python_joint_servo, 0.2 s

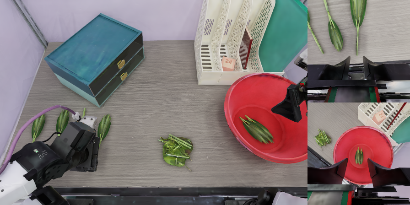R joints -31 77 73 -66 -44 -63, 281 -361 218, 56 47 -68, 64 -77 -1, 71. L joints -35 51 29 -47 -12 -27, 146 230 60, 40 -3 -91, -9 -100 -1, 41. Camera -7 4 707, 50 2 -86, 1 -100 -2
right.servo_j([-0.542, 1.352, 1.274, -1.154, -0.768, -1.094])
right.gripper.move(0.071)
left.servo_j([-0.606, 0.898, 0.506, -0.813, -0.217, -0.470])
left.gripper.move(0.041)

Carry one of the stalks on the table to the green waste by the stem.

right.gripper.move(0.072)
left.servo_j([-0.573, 0.946, 0.434, -0.673, -0.191, -0.418])
left.gripper.move(0.040)
